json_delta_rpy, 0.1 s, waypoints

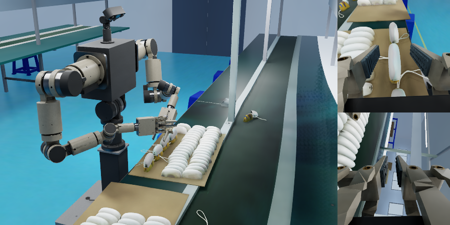R 396 -105 196, 74 67 -6, -5 14 99, 13. L 315 -92 99, -1 -83 -55, -100 0 2, 51. Camera 948 -1674 861, -32 88 -34, 94 34 0

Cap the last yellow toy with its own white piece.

{"right": {"position": {"x": 0.5, "y": -0.1, "z": 0.5}, "rotation": {"roll": 0.4, "pitch": 0.2, "yaw": -0.1}, "grip": 0.20}, "left": {"position": {"x": 0.0, "y": -0.4, "z": 7.7}, "rotation": {"roll": -0.1, "pitch": 0.0, "yaw": 0.0}, "grip": 0.69}}
